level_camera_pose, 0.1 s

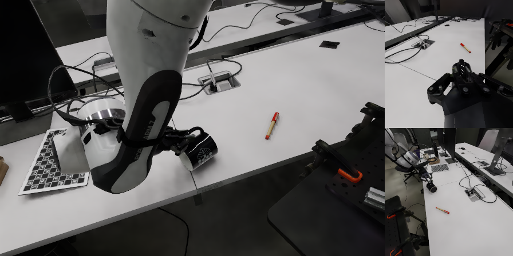R -76 468 486, 68 47 56, 63 1 -78, 26. Camera 572, -9 67 74, 99 13 0
R481617371568547556563501422026

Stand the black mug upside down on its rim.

R486615370559567545561500421026
